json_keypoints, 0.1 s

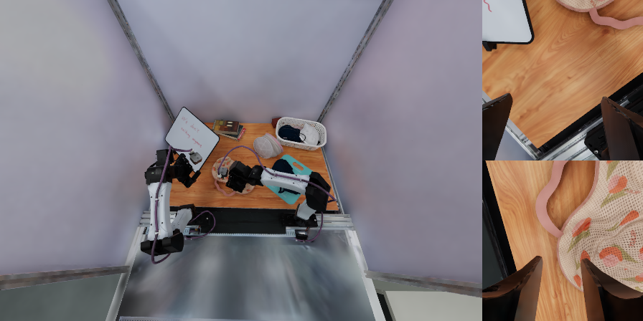R 161 59 131, 13 56 -82, 98 -19 2, 40. L 179 291 240, 52 -31 -80, -69 -71 -17, 84. Camera -172 14 967, 51 2 -86, 2 -100 -1
{"right": {"points": [145.2, -7.9, 228.9, 131.5, 65.2, 130.1, 190.1, 53.6, 131.4]}, "left": {"points": [116.8, 328.2, 335.9, 143.2, 254.2, 231.4, 214.4, 327.6, 249.0]}}

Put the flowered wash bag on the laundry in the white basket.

{"right": {"points": [139.8, 26.8, 225.8, 144.8, 95.8, 123.3, 199.7, 72.0, 127.5]}, "left": {"points": [114.5, 340.1, 347.8, 156.1, 258.6, 254.2, 218.7, 341.0, 268.6]}}
